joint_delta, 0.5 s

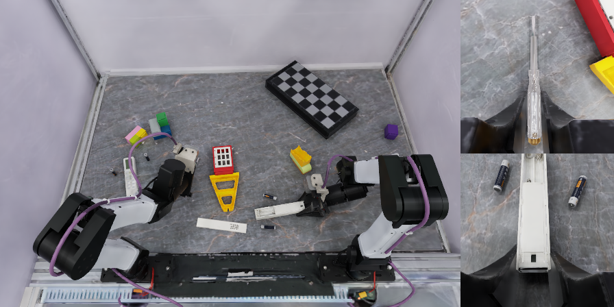R joints 0 96 32 -41 -65 -105, 173 -163 19, -11 91 -40, 99 11 -1, 29. L joints -29 78 18 21 -10 -4, 277 179 21, 75 -22 -62, -33 -94 -5, 13. Camera -164 13 955, 49 3 -87, 0 -100 -3

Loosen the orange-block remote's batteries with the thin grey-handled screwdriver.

R500500505507515507481 L503528491563527500487
